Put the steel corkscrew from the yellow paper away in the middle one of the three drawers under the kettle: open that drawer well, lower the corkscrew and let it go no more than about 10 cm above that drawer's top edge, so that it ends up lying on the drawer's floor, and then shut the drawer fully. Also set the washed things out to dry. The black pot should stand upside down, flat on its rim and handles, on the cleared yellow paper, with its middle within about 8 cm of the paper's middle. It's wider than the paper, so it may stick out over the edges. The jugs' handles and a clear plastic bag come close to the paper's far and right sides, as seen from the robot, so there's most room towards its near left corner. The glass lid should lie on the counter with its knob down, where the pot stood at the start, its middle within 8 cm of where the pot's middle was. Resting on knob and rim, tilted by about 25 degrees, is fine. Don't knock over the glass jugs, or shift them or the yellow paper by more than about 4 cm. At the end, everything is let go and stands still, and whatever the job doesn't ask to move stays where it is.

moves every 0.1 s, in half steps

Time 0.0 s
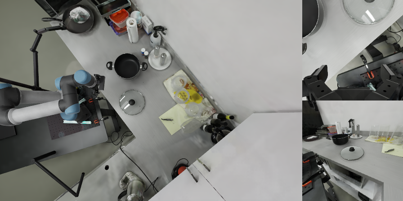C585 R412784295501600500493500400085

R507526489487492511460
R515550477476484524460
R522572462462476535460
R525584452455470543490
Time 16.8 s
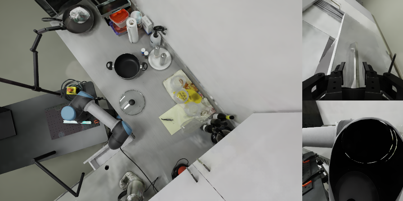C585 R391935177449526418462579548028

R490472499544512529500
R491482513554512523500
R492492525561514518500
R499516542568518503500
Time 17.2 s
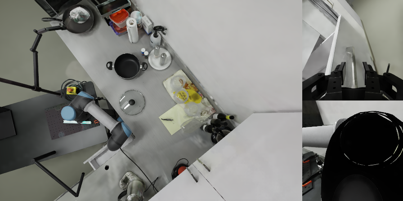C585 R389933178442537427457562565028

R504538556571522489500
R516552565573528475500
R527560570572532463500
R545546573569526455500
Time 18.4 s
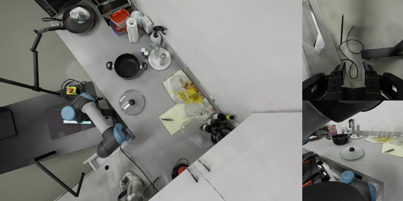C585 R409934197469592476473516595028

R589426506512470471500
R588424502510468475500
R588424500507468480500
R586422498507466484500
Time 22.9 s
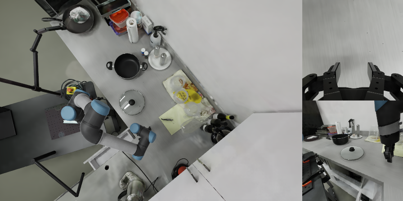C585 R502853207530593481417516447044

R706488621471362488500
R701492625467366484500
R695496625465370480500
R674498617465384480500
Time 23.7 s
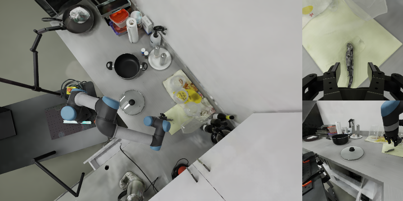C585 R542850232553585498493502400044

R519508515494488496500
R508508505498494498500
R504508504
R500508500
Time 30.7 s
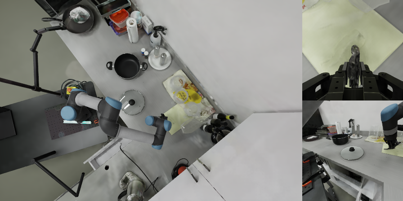C585 R540858230548587495486502401017

R331492433508568534490
R323490430506572534490
R317486430504574532490
R313484430502576530490
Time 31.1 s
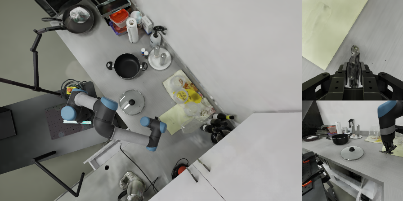C585 R519858222532594486457501410017

R309484428500576528490
R305482429496578526490
R303484429494578524490
R301486429491580523490
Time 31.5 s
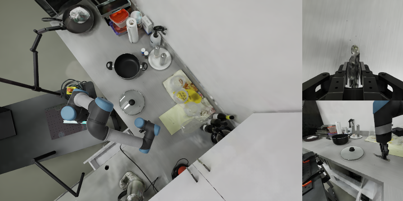C585 R496857214515596478431494428017

R303494433489580521490
R303502435487580519490
R316514438485576517490
R326524441485574513490
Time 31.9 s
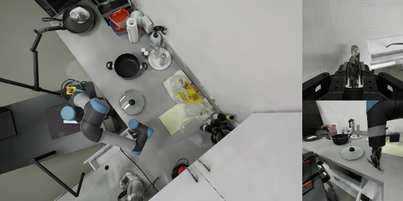C585 R472858206498596471412484454017

R344538446485568509490
R360548449486564505490
R378566450486562499490
R394580449486562495490
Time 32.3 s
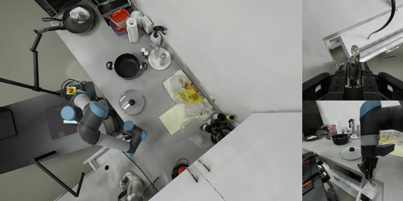C585 R455864200487594468404480481017

R414594448485558489490
R428604449485556483490
R443608452485554479490
R453608453486550477490
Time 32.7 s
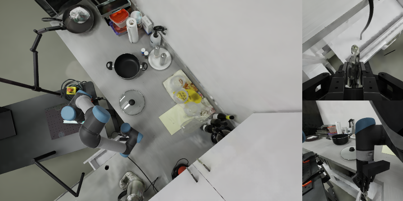C585 R446876194485593466401486505017

R461608456486548475490
R467606458486546475490
R471610458486548471490
R473612456484548469490
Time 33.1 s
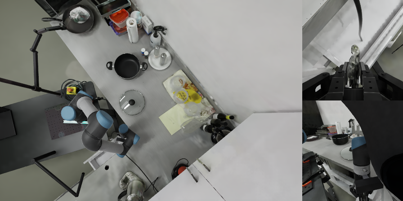C585 R442889188488592463403497525017

R475612454484548467490
R477610453484548465490
R481608451484546465490
R481606451484546463490
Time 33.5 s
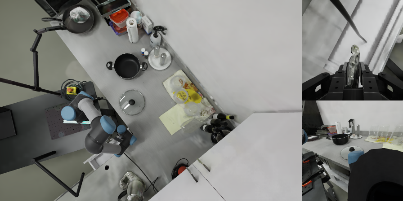C585 R439903183493591459411513543017

R483604451483546461490
R481602449483546461490
R480600447483546459490
R478598445483546459490
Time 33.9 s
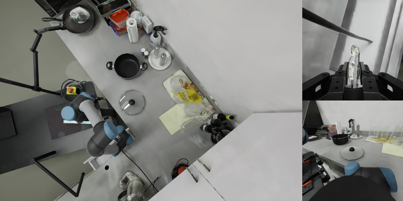C585 R437915177499588453424530557017

R478592445483546459490
R478588447485544459490
R483564459488534469490
R488542473493522478490
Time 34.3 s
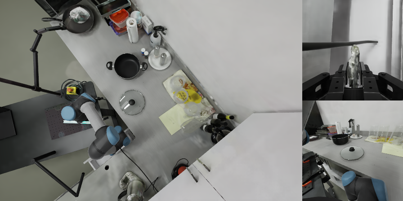C585 R435925171504585447441545567017

R493522484495514488521
R495510492498506494521
R498504496500504496521
R498502498500502498521
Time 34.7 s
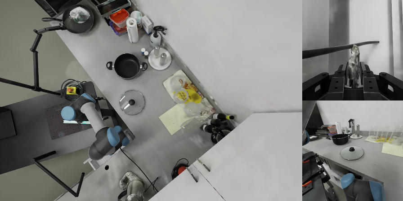C585 R434927170506584446445548569027

R498500498500502498519
hold
hold
hold
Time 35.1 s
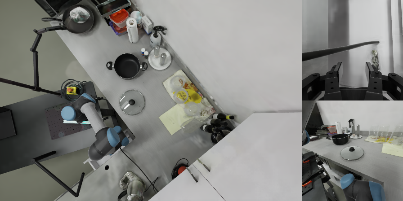C585 R434928169506584446446548569038

hold
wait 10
R499488520508498503462
R497474540514496507462
R486466563525496510462
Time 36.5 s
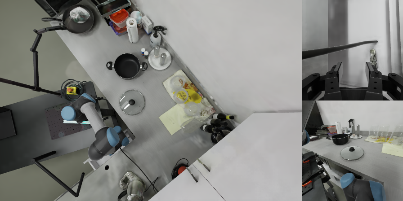C585 R434926171505585448445546570033

R477464578533494514490
R468468588537496516471
R460474593539496517486
R454486593537498520500
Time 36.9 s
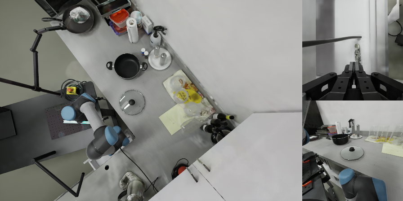C585 R430922181500592461441532574001

R450494593535498520500
R446512588529500520500
R445526584525500520499
R454544563519500515499
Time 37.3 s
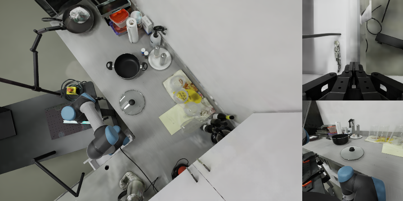C585 R424923191493596473439517577001

R465556542513500509499
R479560515502502504499
R492560495496502498499
R499548482492502497499
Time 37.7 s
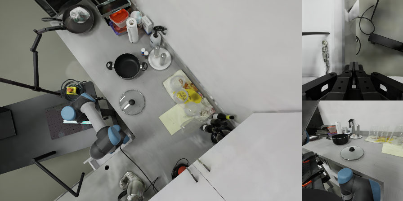C585 R422929194491596475438514577001

R504538476490502495499
R510526473488502495499
R500500500500500500499
R500500500
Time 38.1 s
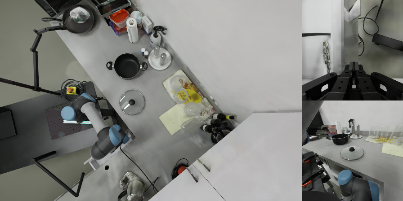C585 R422932193492596473439517577001

R493498513
R493498513
R495500508
R496500506
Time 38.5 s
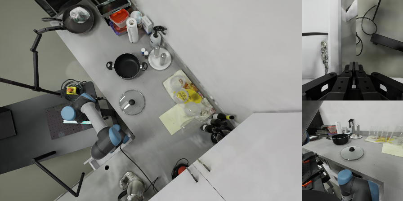C585 R421931194491596474438516577001

R498500504
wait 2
R500506496496500498499
R499510490494502498499
R503512486492502497499
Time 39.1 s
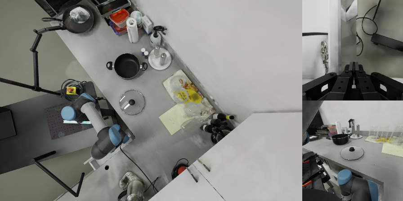C585 R422932193492596473439517577001

R505514482490502495499
R509512481490502495499
R511508479490500495499
R516506473487500493499
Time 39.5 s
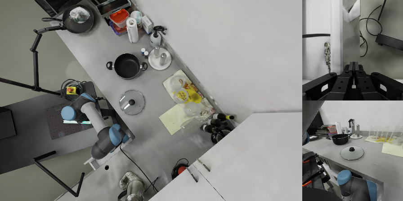C585 R423932191494595469439521577001

R520504467485500491499
R527504456481500487499
R533502448479500485499
R542500435473502482499
